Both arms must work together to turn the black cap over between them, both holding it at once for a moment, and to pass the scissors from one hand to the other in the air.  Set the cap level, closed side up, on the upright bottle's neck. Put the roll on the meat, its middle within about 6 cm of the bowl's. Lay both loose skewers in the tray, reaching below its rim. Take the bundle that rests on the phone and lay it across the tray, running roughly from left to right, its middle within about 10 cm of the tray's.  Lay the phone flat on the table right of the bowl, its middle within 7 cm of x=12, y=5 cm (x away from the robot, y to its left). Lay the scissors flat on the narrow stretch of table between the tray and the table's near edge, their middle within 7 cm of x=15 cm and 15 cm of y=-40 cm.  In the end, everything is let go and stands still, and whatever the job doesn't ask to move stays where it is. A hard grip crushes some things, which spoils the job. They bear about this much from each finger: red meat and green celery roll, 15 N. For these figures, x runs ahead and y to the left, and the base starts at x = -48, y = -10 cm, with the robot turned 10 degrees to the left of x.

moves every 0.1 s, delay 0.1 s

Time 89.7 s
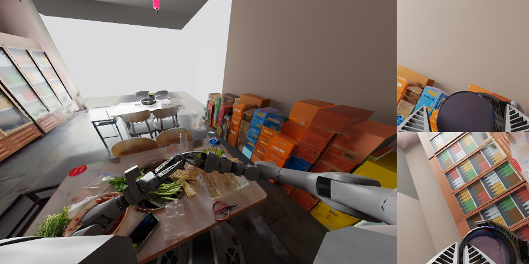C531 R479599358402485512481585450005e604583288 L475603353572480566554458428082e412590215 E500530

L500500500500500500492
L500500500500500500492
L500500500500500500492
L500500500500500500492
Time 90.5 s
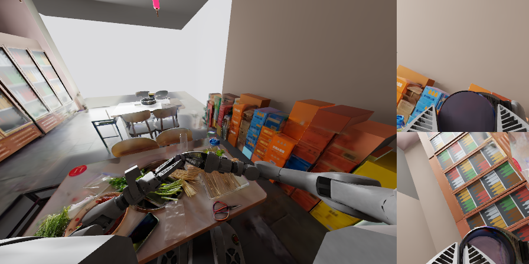C531 R479599358402485512481585450005e604583288 L475603353572480566554457428064e412590215 E500530

L500500500500500500506
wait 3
R500500500500500500519
R500500500500500500519
R500500500500500500513
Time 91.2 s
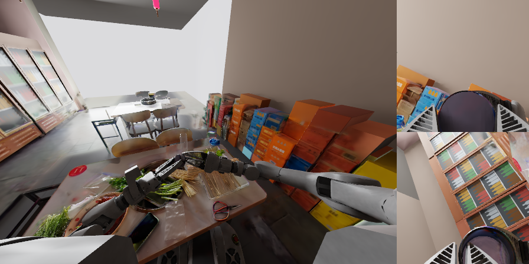C531 R479599358402485512481585450015e604583288 L475603353572480566554457428064e412590215 E500530

hold
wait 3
R502500500
R504501500
R515504499
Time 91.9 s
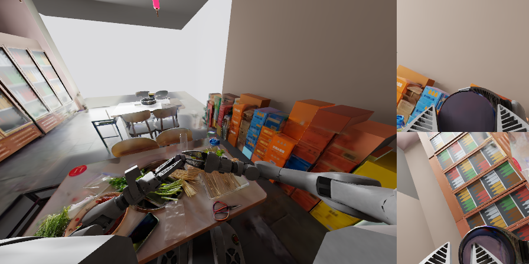C531 R479599358402485512481585450022e604583288 L475603353572480566554457428064e412590215 E500530

R526508500 L500500499
R540511498 L494497497
R548511496 L488494495
R545503489 L482492501499500502500
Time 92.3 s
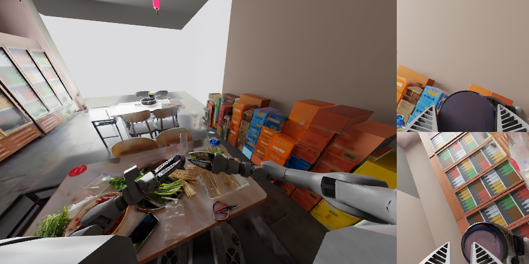C531 R490600357402485512481585450022e607582286 L473603352572480566554458428064e411589215 E500530

R539494482 L480493507497500505500
R527485476 L483498526495500512500
R518480473 L488504541493500517500
R511483481 L492505555492500521500
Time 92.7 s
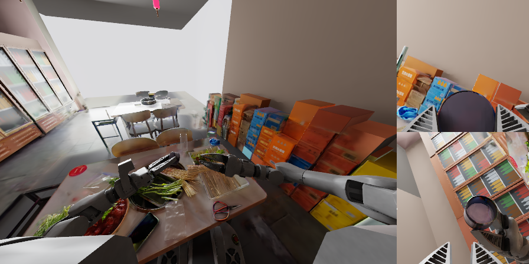C531 R503596350402484512481584450022e616577280 L466602358573493568560459431064e404584218 E500530

R508490488 L494506563491500523500
R504497495 L495505566492500524500
R502500499 L494502567492500524500
Re503494503 L491501569492499525500
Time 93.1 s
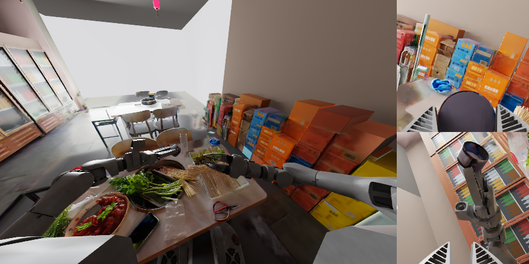C531 R506592345402485512481584450022e622572275 L463608381570526566571469437064e393577241 E500530

Re503494504 L488497572493499525500
R501498503 L486494575494499524500
R500500502 L484489577494498523500e521458594
R500504499 L486484574495497521500
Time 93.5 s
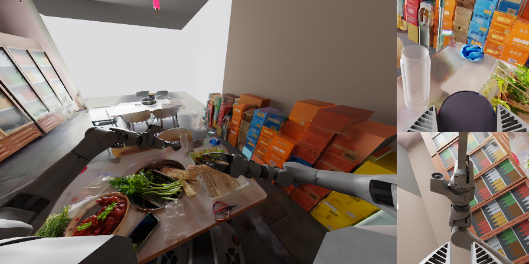C531 R506591346402485512481585450022e622571276 L460617405556559558579485440064e392564275 E500530

R500502499 L493481568496498518500
L497481550498499513500
L499480535499499508500
L500488517500500503500
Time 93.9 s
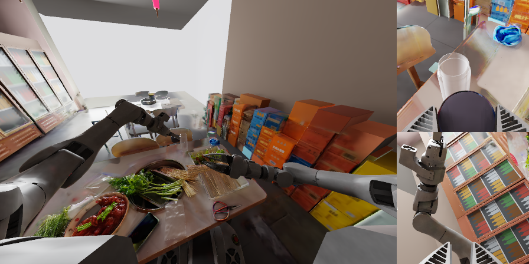C531 R506592346402485512481585450022e622571276 L456616426539575553582499442064e403550302 E500530

Re501496503 L500491508
Re501496503 L499497503
R500497503 L499498502
L499498502
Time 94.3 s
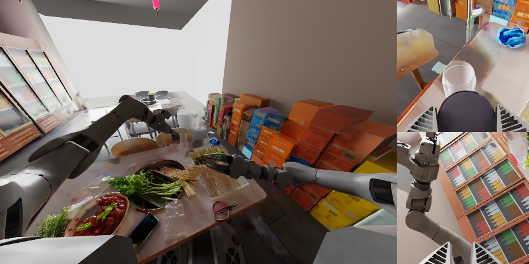C531 R506592346402485512481585450022e623570277 L456614429538576553582500442064e405546306 E500530

L499499502
L499499501
hold
hold
